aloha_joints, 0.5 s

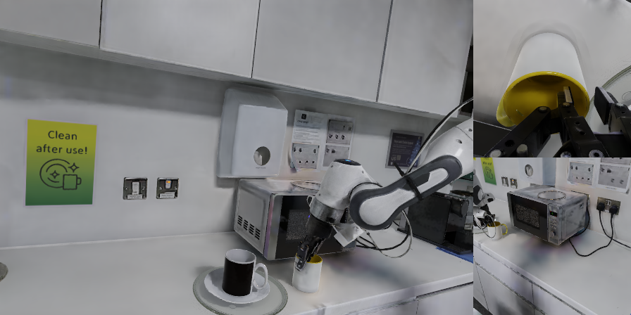R joints 25 5 10 -126 -8 145 20, 504 342 85, 25 9 -96, -35 94 0, 29. Camera -121 975 474, 86 -50 -10, -49 -87 11
[0.437, 0.085, 0.174, -2.191, -0.132, 2.534, 0.343, 0.34]

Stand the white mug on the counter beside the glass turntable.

[0.439, -0.057, 0.180, -2.177, -0.074, 2.380, 0.303, 0.34]
